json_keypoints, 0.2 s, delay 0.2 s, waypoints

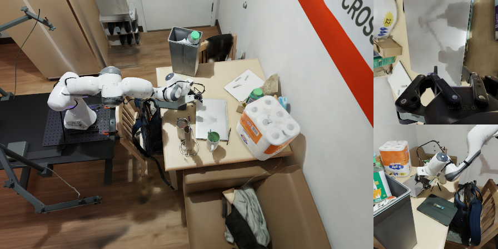R 821 25 74, 56 -11 -82, -81 14 -57, 58. Camera 608 -884 1504, 6 46 -89, 99 -13 1
{"arm": {"points": [753.1, 39.1, 172.4, 851.9, 20.1, 96.4, 789.2, 30.8, 51.8]}}

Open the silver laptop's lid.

{"arm": {"points": [754.5, 39.0, 153.6, 852.8, 22.5, 76.7, 791.0, 32.6, 33.3]}}
